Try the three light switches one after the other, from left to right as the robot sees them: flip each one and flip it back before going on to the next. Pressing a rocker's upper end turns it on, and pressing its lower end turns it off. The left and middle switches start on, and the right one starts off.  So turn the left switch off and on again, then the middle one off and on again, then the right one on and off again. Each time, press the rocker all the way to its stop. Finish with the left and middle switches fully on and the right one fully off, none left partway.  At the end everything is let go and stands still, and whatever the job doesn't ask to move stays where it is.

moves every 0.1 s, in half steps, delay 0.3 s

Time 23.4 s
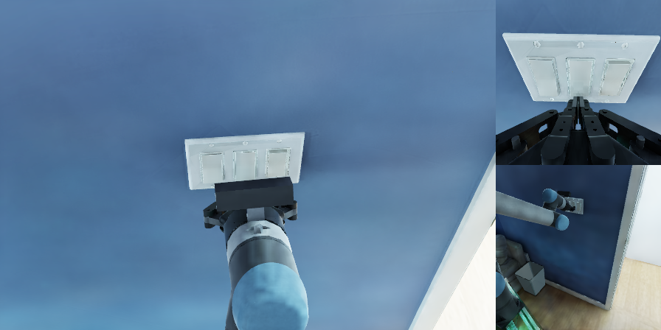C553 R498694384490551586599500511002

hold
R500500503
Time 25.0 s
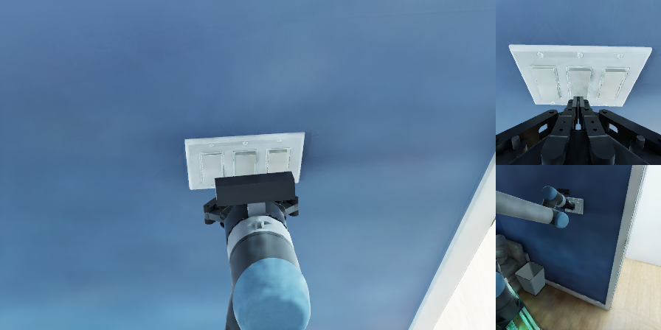C553 R499691384490551586599500511002

R501472501
R500472503
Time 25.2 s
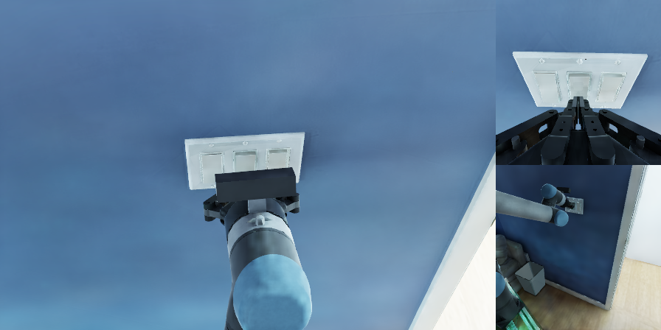C553 R499688383490551586599500511002

R500476503
R500484503
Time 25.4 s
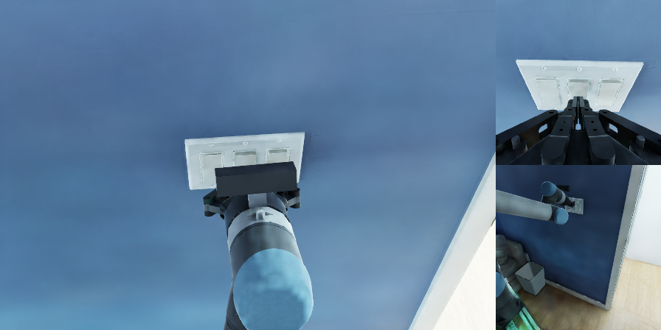C553 R499686384490551586599500511002

R500492503
R498494504
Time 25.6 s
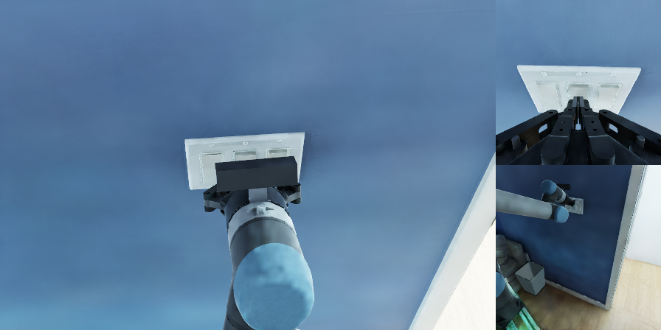C553 R499684384490551586599500511002

R497498503
R498498504
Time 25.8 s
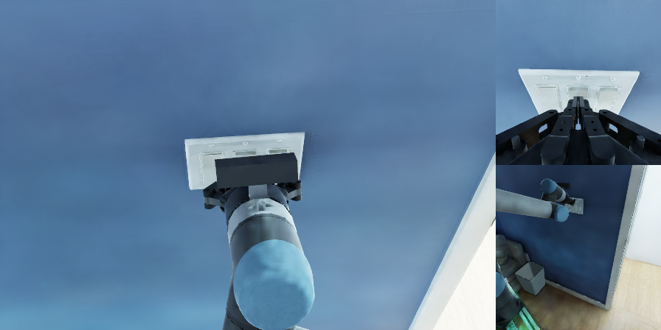C553 R499682384490551586599500511002

hold
hold
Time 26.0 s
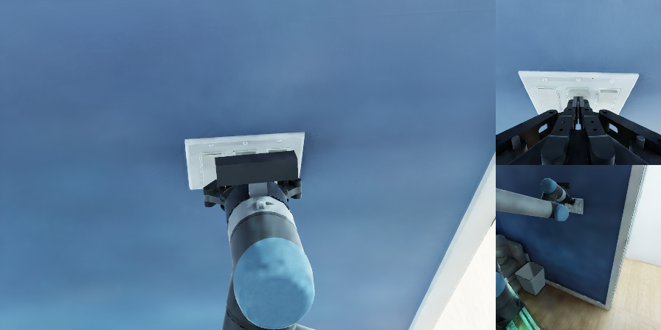C553 R499682385491551586599500511002

R499502501
hold
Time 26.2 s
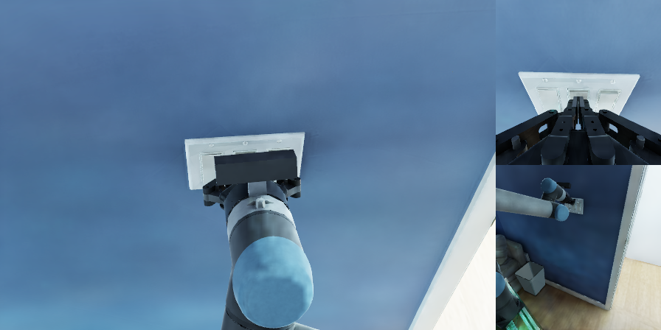C553 R499682385491551586599500511002

hold
hold
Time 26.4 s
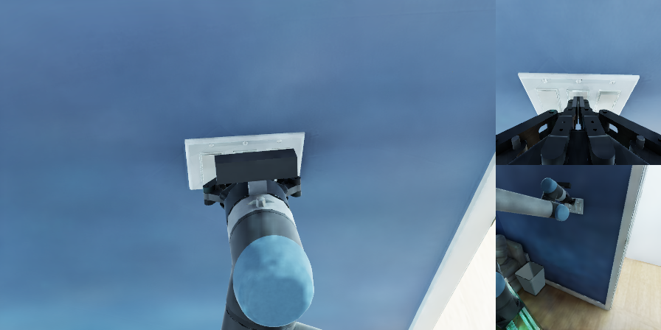C553 R499682385491551586599500511002

hold
R503498494
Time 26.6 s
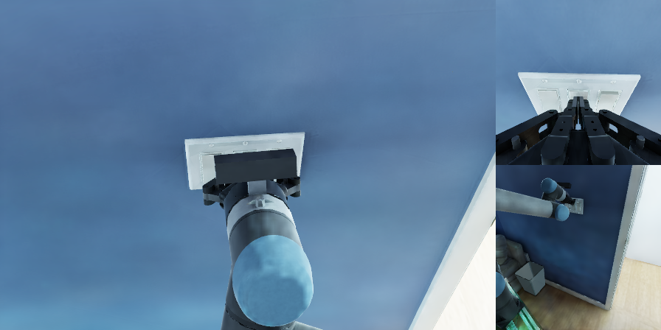C553 R499682385490551586599500511002

R506500489
R515500489
R521502494
R526502495
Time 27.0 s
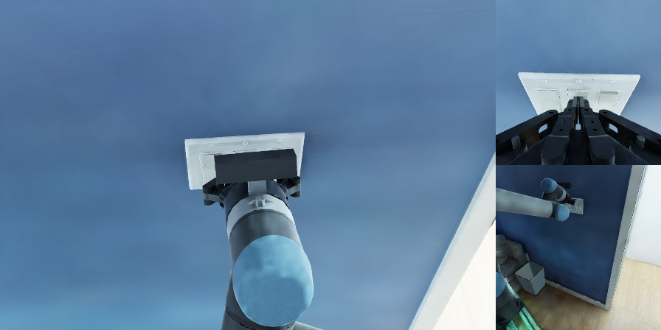C553 R499682385490551586599500511002

R517502495
R516502496
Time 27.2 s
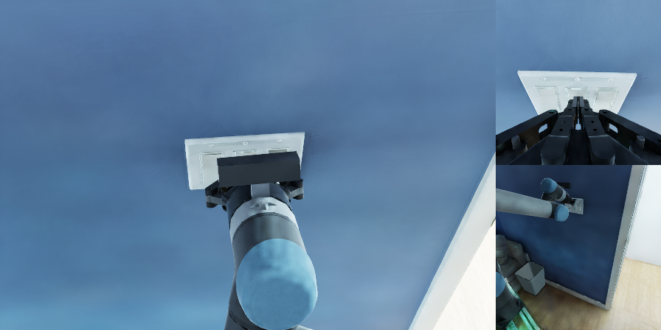C553 R500682384490551586599500511002

R514502498
R518502499
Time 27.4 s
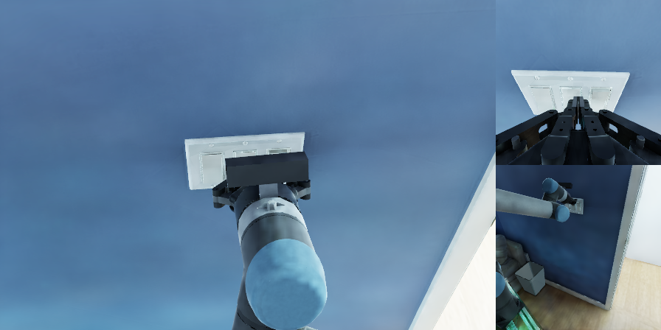C553 R502682384490551586599500511002

R517502498
R516502499
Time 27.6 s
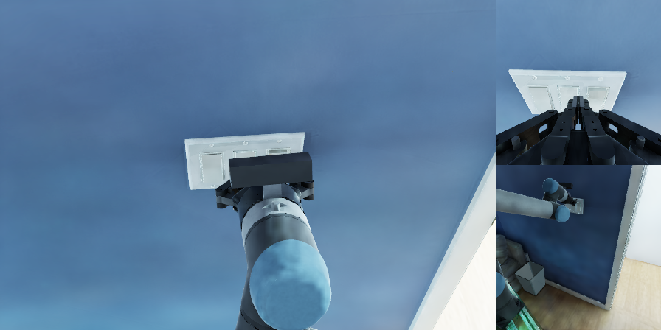C553 R503682384490551586599500511002

R514502500
R513502499
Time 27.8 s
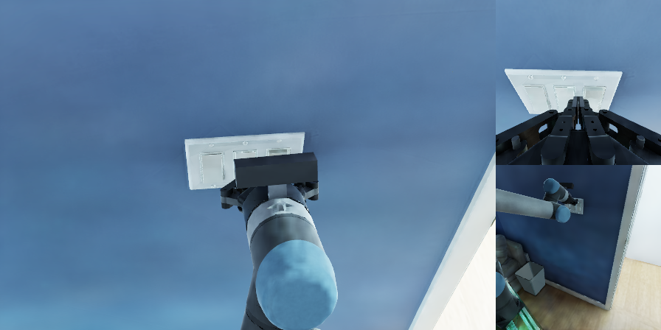C553 R505682384490551586599500511002

R510502499
R508500500
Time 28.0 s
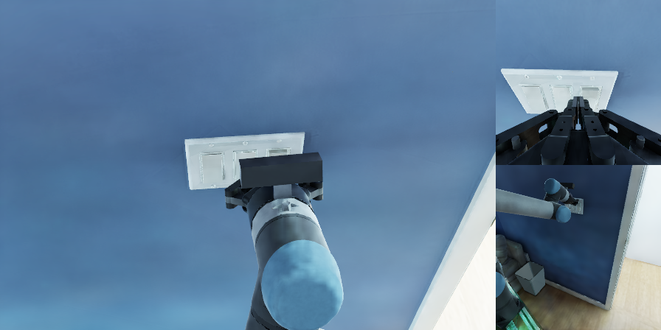C553 R506682384490551586599500511002

R507502502
R510502502
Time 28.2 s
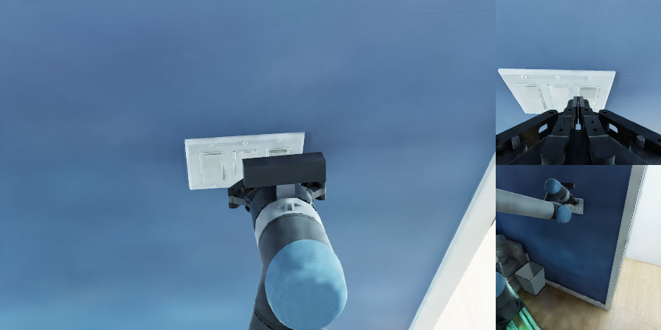C553 R507682384490551586599500511002

R510502502
R510500502
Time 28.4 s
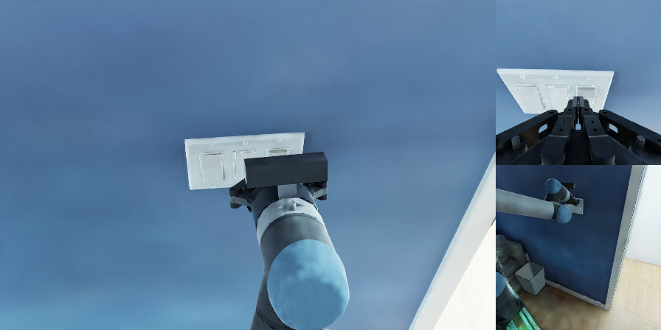C553 R507682384490551586599500511002

R510502502
R508502500
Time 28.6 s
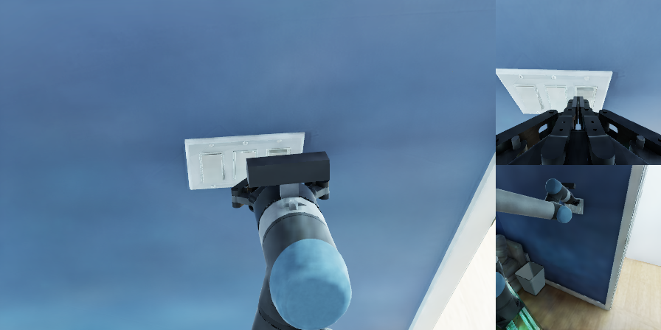C553 R508682384490551586599500511002

R507502502
R504502502
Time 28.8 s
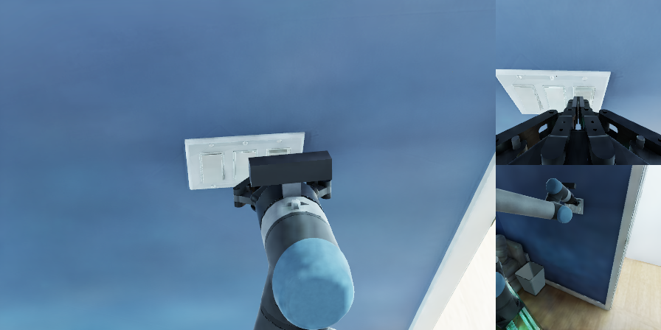C553 R509682384490551586599500511002

R506502503
R506500503
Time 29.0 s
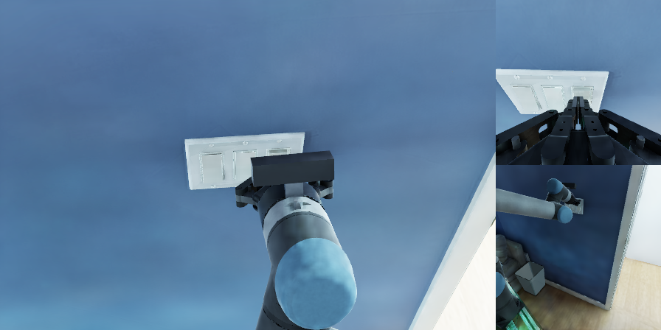C553 R509682385490551586599500511002

R506500503
R504500504
R503502506
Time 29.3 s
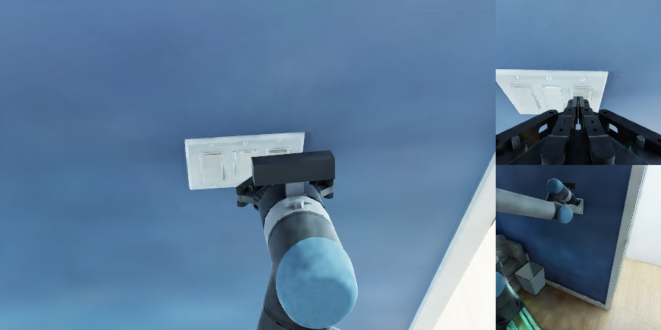C553 R509682385490551586599500511002

R503502506
hold
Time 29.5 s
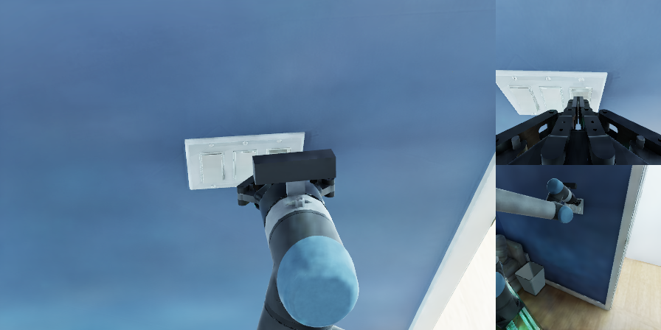C553 R510682385490551586599500511002

R501500501
R501500501
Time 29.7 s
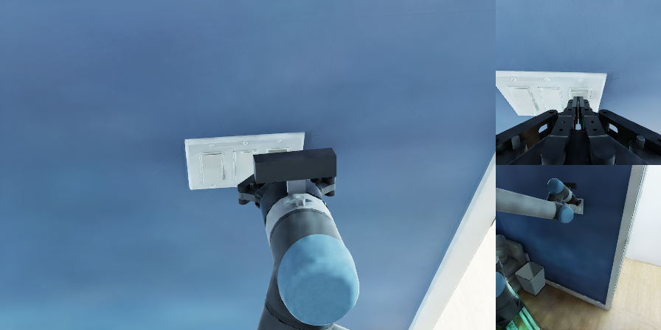C553 R510682386490551586599500511002

R500500503
hold
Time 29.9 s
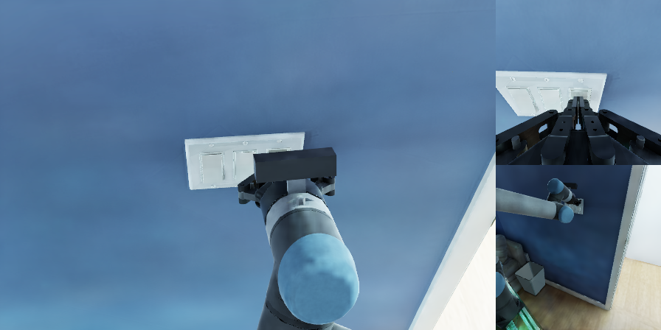C553 R510682386490551586599500511002

hold
hold
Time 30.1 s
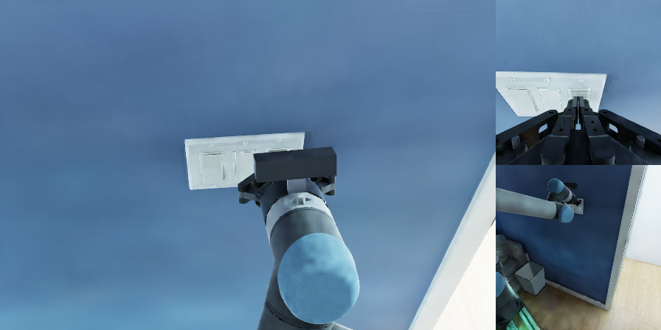C553 R510682386490551586599500511002

hold
R502502496
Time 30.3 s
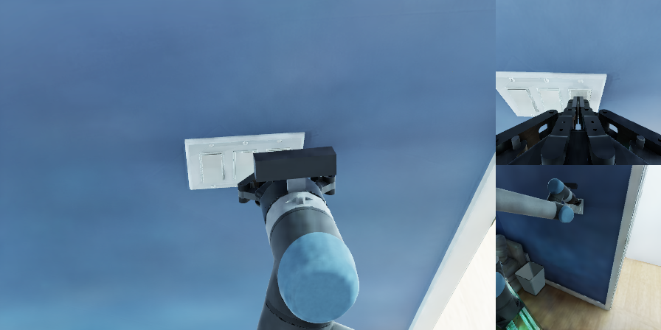C553 R510682386490551586599500511002

R502506490
R502518487
R500526489
R500528492
R500530494
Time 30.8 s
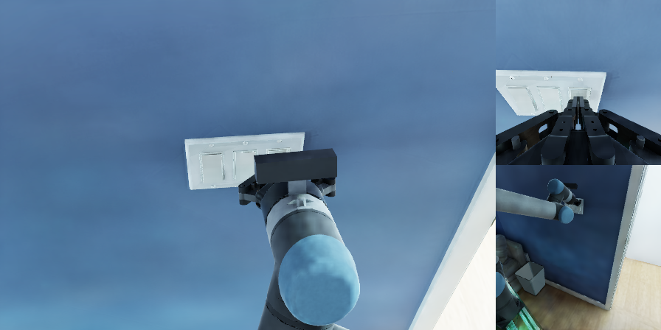C553 R510683385490551586599500511002

R500534497
R500538497
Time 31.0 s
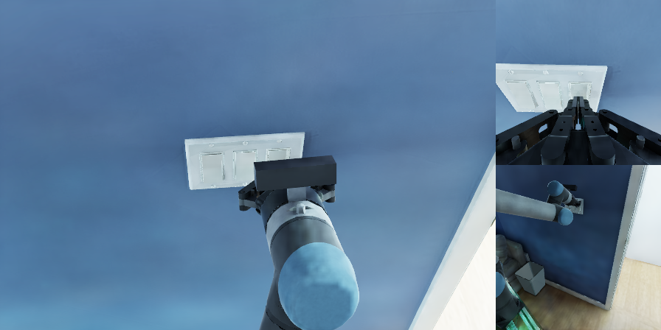C553 R510685385490550586599500511002

R500530497
R500530500
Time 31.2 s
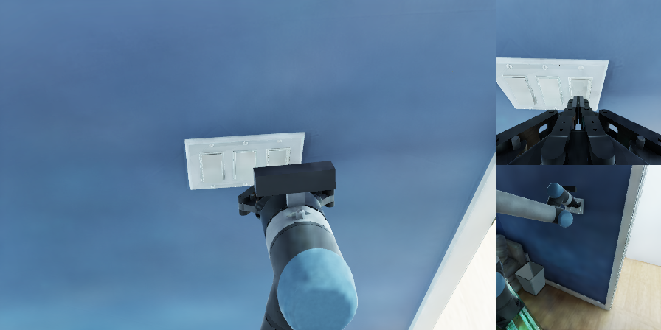C553 R510687384490550586599500511002

R500530503
R498528504
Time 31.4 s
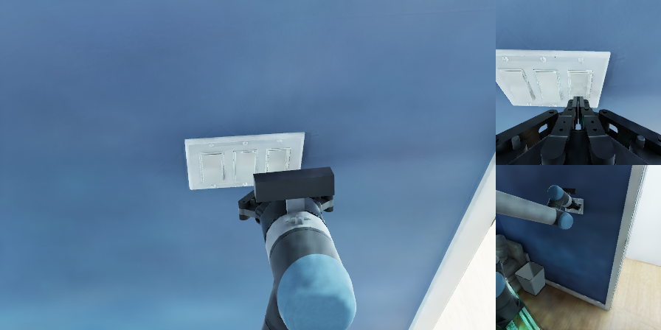C553 R510690384491550586599500511002

R498518504
R498510504
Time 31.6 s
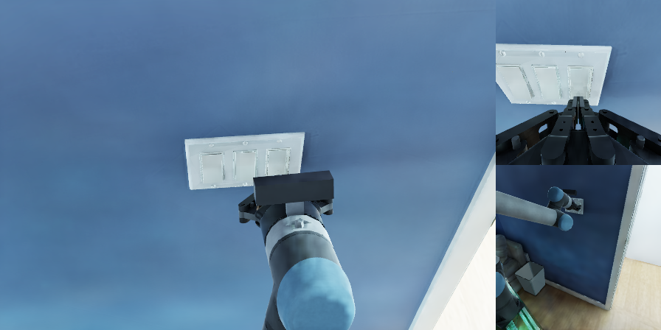C553 R510692385491550586599500511002

R498506504
R498502504
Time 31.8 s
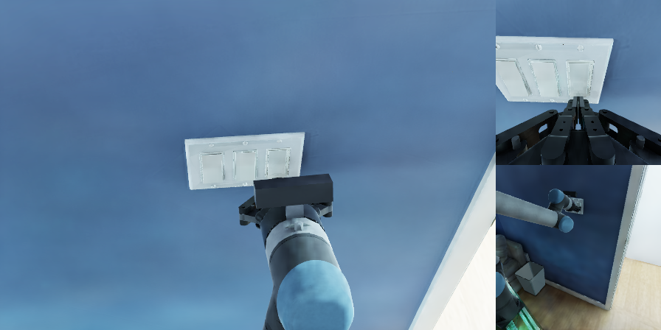C553 R510694385491550586599500511002

R498502504
hold
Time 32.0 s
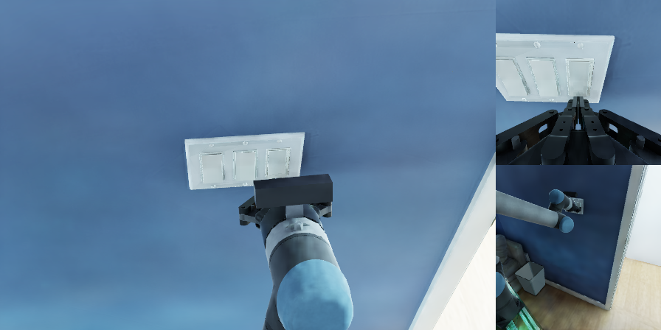C553 R510695385491550586599500511002

hold
hold
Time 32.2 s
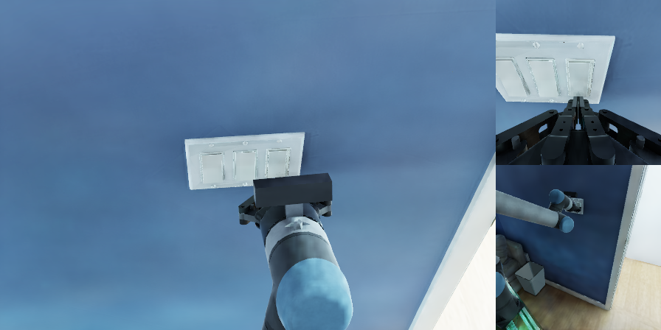C553 R510695386491551586599500511002

hold
R499498493
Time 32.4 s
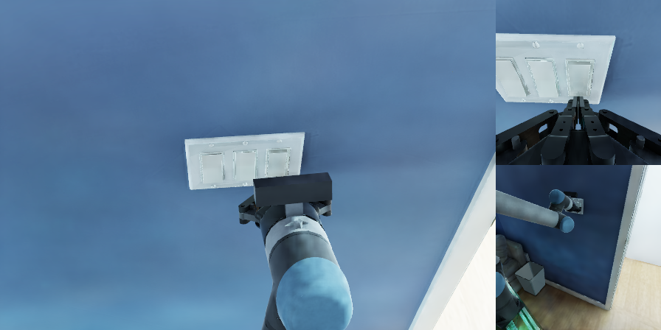C553 R510695386491551586599500511002

R500496486
R501490477500500500540
R502486473500500500540
R504484469500500500540
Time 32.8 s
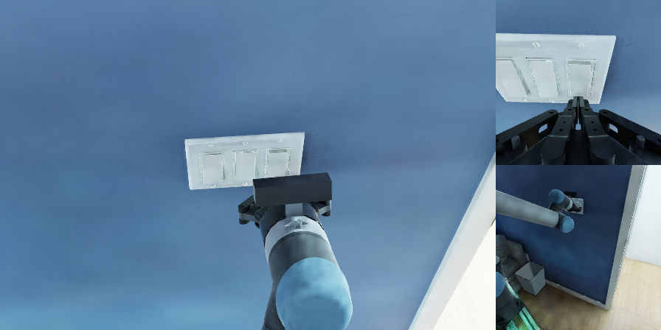C553 R510695386490551586599500511002

R504484469500500500540
R504484469500500500540
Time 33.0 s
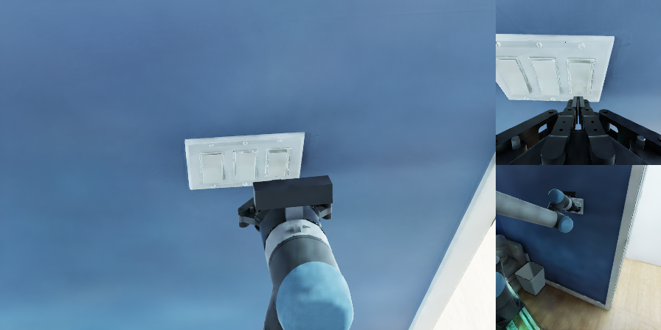C553 R510694384490551586599500511008

R502488476500500500540
R504488475500500500537
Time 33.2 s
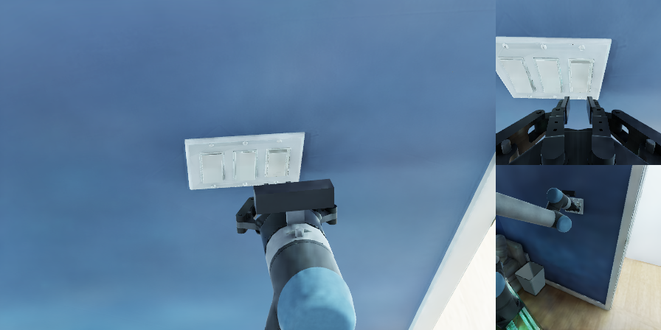C553 R510692381490550586599500511031

R504488472500500500526
R505484468500502500515
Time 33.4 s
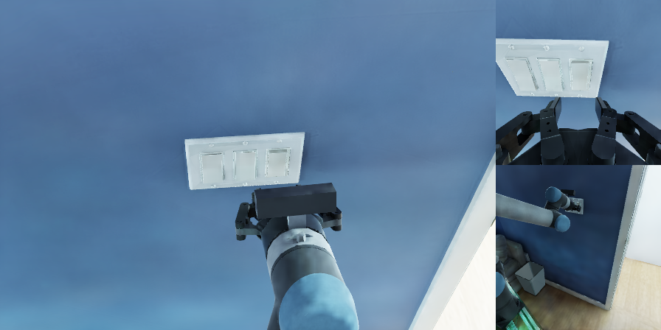C553 R510690379490550586599500511054

R504484469
R504484469
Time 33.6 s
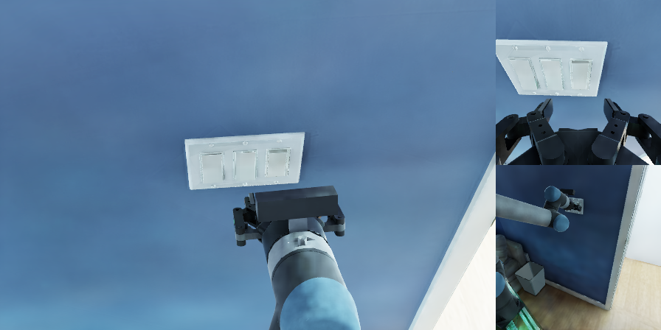C553 R510689377490550586599500511076

R503486468
R504492477
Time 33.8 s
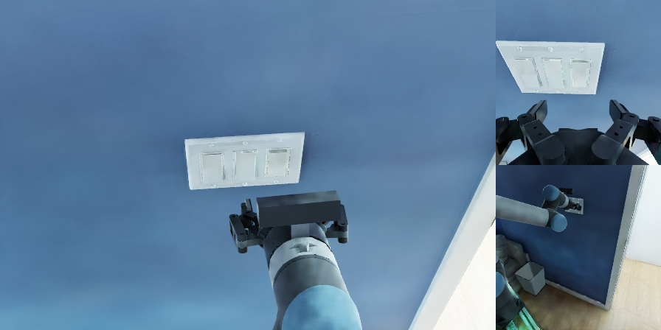C553 R511688375491550586599500511085

R502498487
R502502496
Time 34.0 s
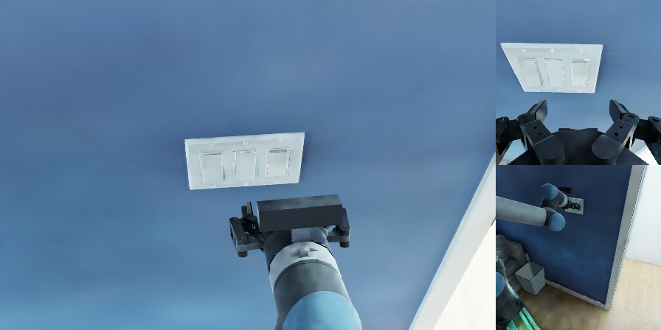C553 R511686372491550586599500510085

hold
hold
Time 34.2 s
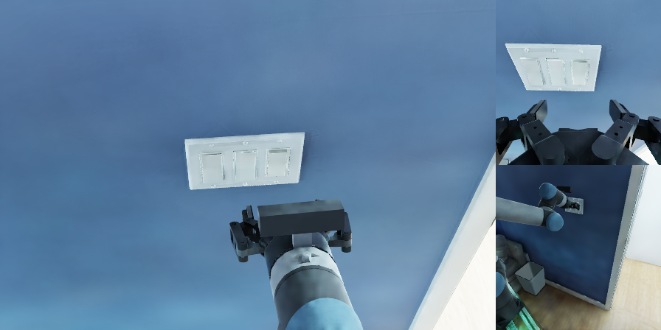C553 R511685370491550586599500510085

hold
hold
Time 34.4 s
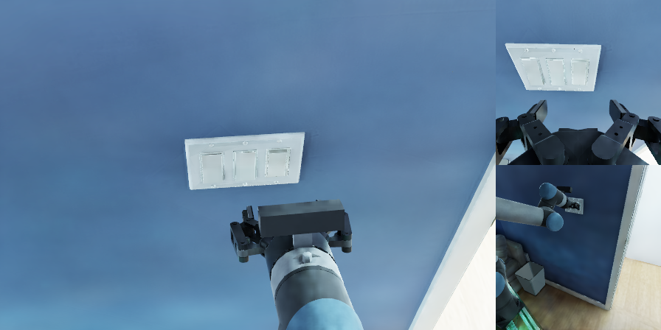C553 R511685370491550586599500510085

hold
hold
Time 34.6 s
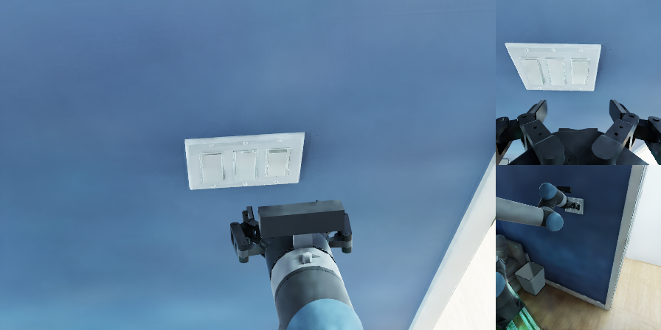C553 R511685370491550586599500510085

hold
hold
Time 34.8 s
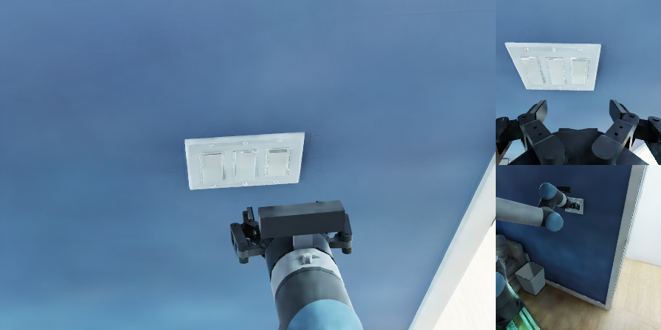C553 R511685370491550586599500510085

hold
hold
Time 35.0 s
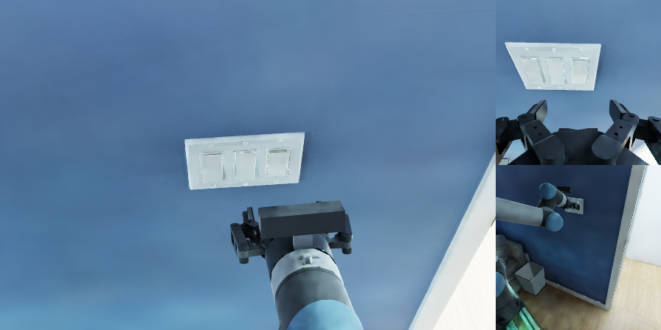C553 R511685370491550586599500510085

hold
hold
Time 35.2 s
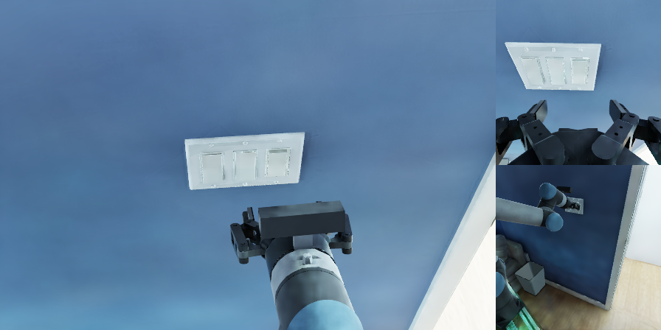C553 R511685370491550586599500510085

hold
hold
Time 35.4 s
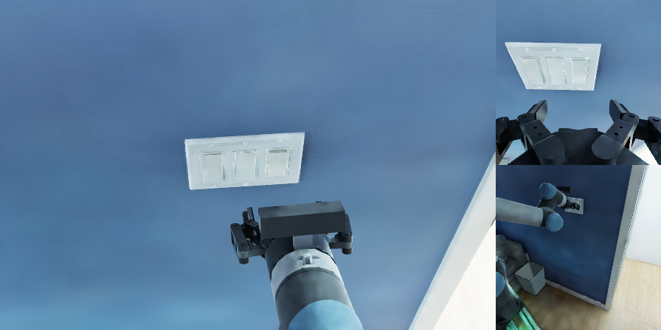C553 R511685370491550586599500510085

done
